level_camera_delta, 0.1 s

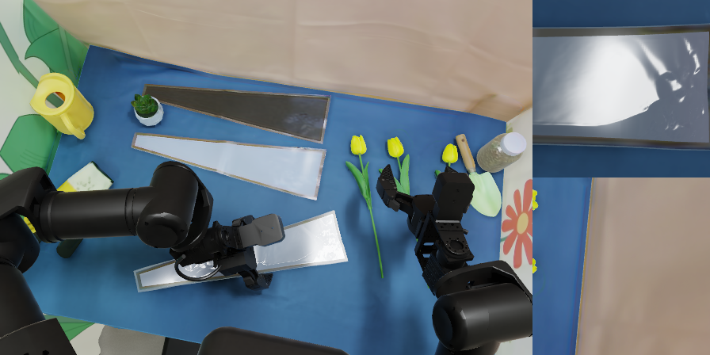R 290 874 272, 1 59 81, 100 2 -2, 108. L -7 997 116, 34 94 8, 22 0 -97, 91. Camera 1011, 0 96 27, 100 0 0

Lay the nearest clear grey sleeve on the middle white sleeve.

L498506500500500500499
